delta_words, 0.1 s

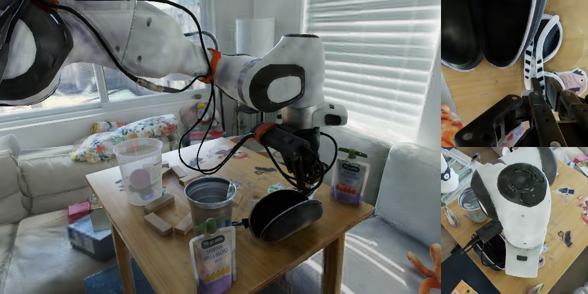R 188 362 610, 11 99 5, -49 1 87, 14. Camera 398, -1 38 92, 100 3 0

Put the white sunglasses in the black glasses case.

R left 8 up 7 away 14 tipaway 0 close 12
